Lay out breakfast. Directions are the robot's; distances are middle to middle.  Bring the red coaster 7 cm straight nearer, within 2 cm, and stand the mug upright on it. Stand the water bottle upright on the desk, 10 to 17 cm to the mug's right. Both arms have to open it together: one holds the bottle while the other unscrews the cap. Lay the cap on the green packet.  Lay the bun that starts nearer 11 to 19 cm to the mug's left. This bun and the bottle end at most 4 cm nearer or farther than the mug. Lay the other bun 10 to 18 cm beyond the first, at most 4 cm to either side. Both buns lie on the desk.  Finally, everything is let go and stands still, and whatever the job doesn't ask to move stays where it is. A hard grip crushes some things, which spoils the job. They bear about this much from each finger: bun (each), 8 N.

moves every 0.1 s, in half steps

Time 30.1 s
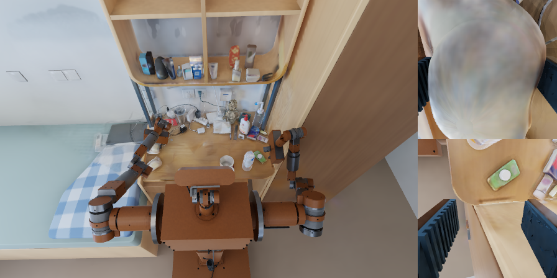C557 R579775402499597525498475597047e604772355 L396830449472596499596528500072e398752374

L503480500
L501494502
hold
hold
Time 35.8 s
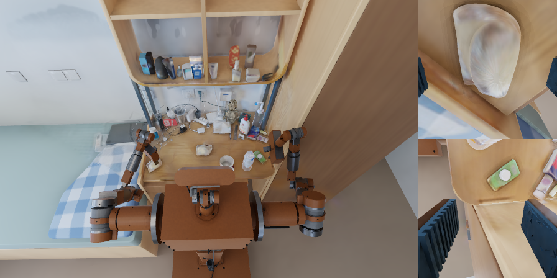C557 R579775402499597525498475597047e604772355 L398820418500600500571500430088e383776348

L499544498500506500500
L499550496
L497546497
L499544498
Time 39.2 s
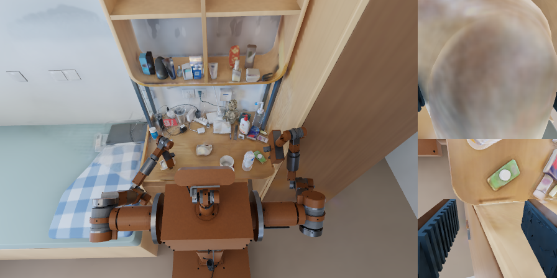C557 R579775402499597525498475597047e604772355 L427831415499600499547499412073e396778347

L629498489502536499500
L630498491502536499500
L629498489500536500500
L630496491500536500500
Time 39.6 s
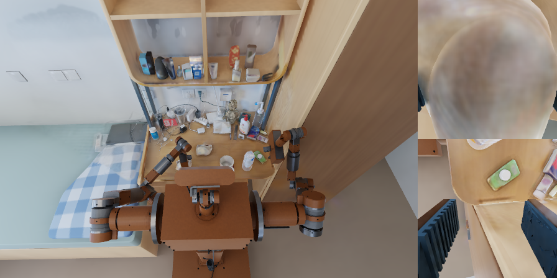C557 R579775402499597525498475597047e604772355 L451831413499600499525499403073e408776351

L627496491500534500500
L627496491499534498500
L607500492499530498500
L589504494502524499500
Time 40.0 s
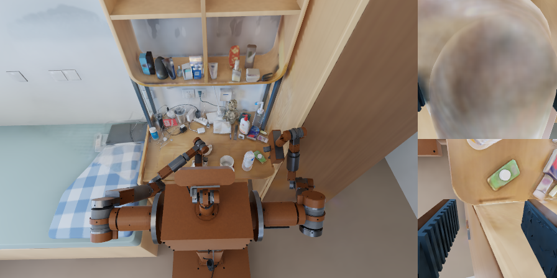C557 R579775402499597525498475597047e604772355 L478831411500600499499499400073e425769355

L563520494500514500500
L544534497
L523530499
L509522498
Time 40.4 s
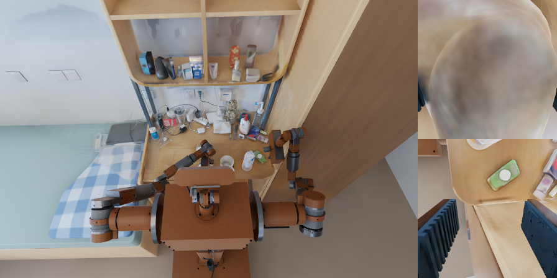C557 R579775402499597525498475597047e604772355 L486837410500600499495499400073e431767356

L502512499502500499515
L499504498500500500515
L500500500500502500508
hold
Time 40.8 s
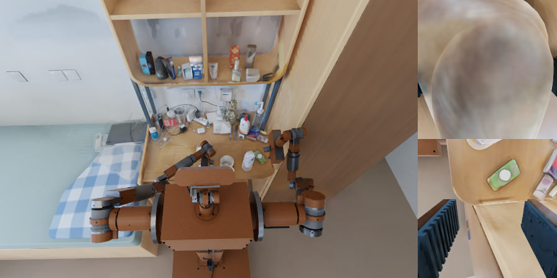C557 R579775402499597525498475597047e604772355 L486837410500600499495499400088e431767355

hold
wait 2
L500468500
L500436500
L492402499505500493500
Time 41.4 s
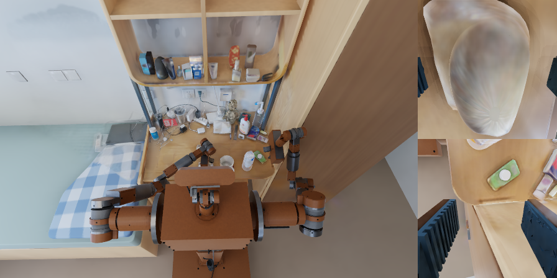C557 R579775402499597525498475597047e604772355 L486828410501600500493500400088e429768355

L479382494508498488500
L447404479518498469500
L421430467527500451500
L400450458528500449500
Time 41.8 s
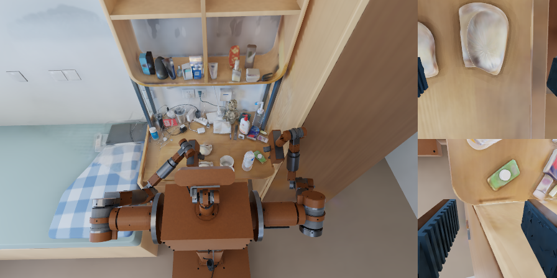C557 R579775402499597525498475597047e604772355 L475807405528595515496517401088e411778346

L406446461529500450500
L422462466521498462500
L441474473514498473500
L471486487507500486500
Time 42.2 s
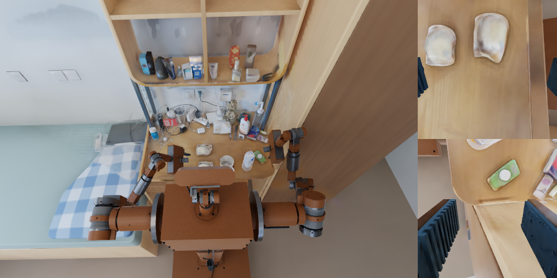C557 R579775402499597525498475597047e604772355 L461800400551582528503530405088e391787328

L491500495
hold
hold
hold
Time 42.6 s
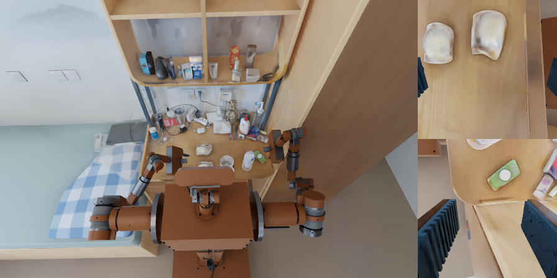C557 R579775402499597525498475597047e604772355 L460800399551582528503530405088e390788326

hold
hold
hold
hold
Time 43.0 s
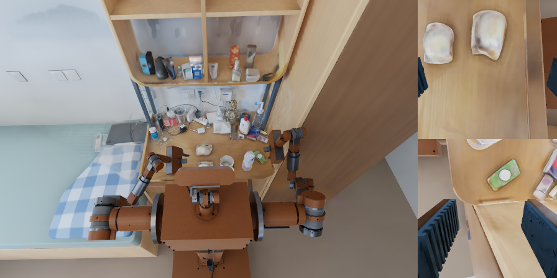C557 R579775402499597525498475597047e604772355 L460800399551582528503530405088e390788326

hold
hold
hold
hold
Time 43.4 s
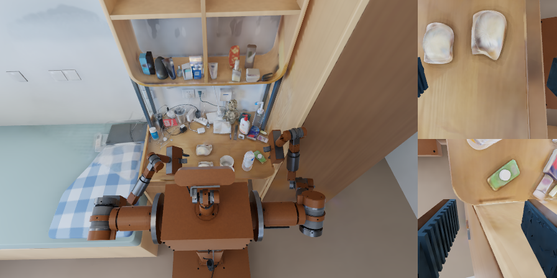C557 R579775402499597525498475597047e604772355 L460800399551582528503530405088e390788326

done
